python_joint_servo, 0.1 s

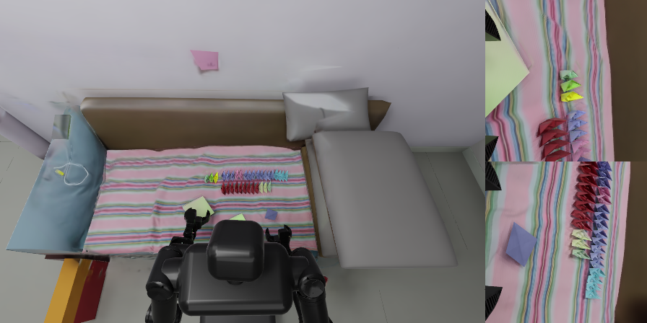R joints 46 -12 4 -115 -5 10 1, 261 -222 125, 79 13 -60, 16 -99 0, 94. L joints 30 9 -1 -111 5 22 -3, 366 225 125, 80 -12 -58, -14 -99 1, 94. Camera -15 -11 1489, 46 -1 -89, -1 -100 1
right.servo_j([0.811, -0.217, 0.064, -2.007, -0.095, 0.181, 0.023])
right.gripper.move(0.094)
left.servo_j([0.521, 0.165, -0.025, -1.938, 0.090, 0.385, -0.053])
left.gripper.move(0.094)

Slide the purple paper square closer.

right.servo_j([0.807, -0.202, 0.055, -2.011, -0.131, 0.204, 0.024])
right.gripper.move(0.055)
